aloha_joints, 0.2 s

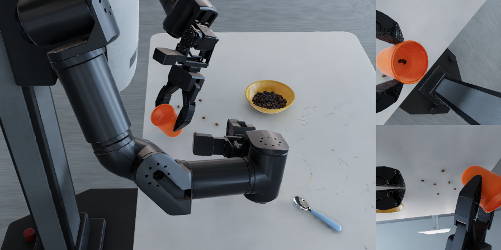R joints -24 -20 28 -69 78 -76 11, 323 46 77, -11 88 -45, 9 46 88, 0. L joints -29 54 -72 -129 -18 18 -73, 155 59 79, -37 -33 -87, -66 76 -1, 61. Camera 198 -942 943, 1 76 -66, 100 -1 0
[-0.514, 0.940, -1.259, -2.253, -0.320, 0.319, -1.272, 0.66, -0.420, -0.345, 0.494, -1.197, 1.356, -1.332, 0.197, 0.00]

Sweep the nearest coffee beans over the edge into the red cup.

[-0.385, 1.068, -1.219, -2.367, -0.254, 0.409, -1.104, 0.23, -0.548, -0.317, 0.650, -1.168, 1.496, -1.321, 0.067, 0.00]
